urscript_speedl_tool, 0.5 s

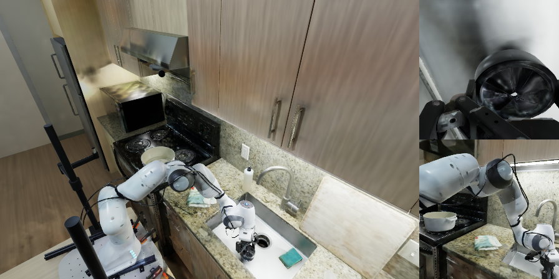R 224 1221 668, 7 98 -21, 88 3 47, 84. Camera 1108, 0 54 84, 100 0 0

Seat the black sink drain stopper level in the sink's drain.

speedl(in_tool([0.009, 0.062, 0.003, -0.14, -0.01, -0.69]), a=5)
rq_move(127)
